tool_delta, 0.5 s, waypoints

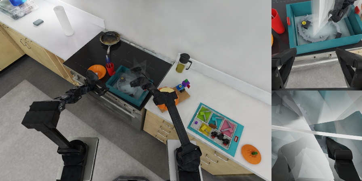R 15 1040 687, -21 86 47, 91 1 40, 36. L -207 831 536, 54 60 59, 74 0 -67, 78. Camera 1082, 1 86 51, 100 -1 0

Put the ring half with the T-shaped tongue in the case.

R491505516500501499464 L501500500500500500501
